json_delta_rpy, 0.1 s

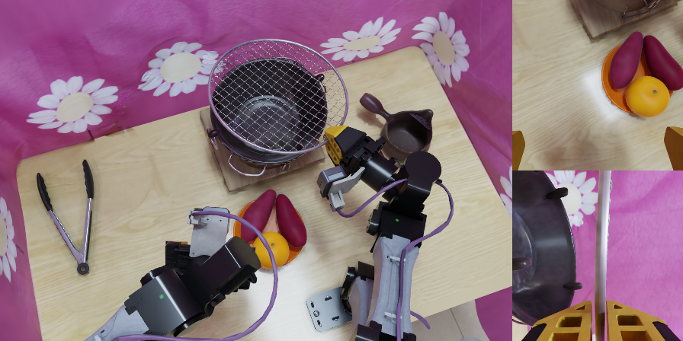R 272 -247 232, 88 48 -5, 12 -12 98, 5. L 146 13 203, 53 -25 -81, -39 -92 2, 91. Camera -60 5 1078, 34 -11 -93, -32 -95 0

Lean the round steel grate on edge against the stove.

{"right": {"position": {"x": -1.8, "y": -0.5, "z": 2.0}, "rotation": {"roll": 1.7, "pitch": 0.9, "yaw": -1.8}, "grip": 0.00}, "left": {"position": {"x": 4.3, "y": 12.1, "z": 4.2}, "rotation": {"roll": -0.1, "pitch": 0.3, "yaw": 0.4}}}
